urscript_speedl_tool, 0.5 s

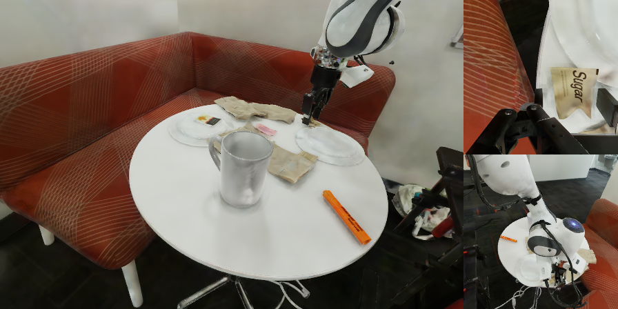R 285 326 647, 1 100 0, -71 1 -70, 60. Camera 341, 5 60 80, 100 -8 0

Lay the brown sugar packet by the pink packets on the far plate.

speedl(in_tool([0.000, 0.000, 0.005, 0.00, 0.00, 0.00]), a=5)
rq_move(85)
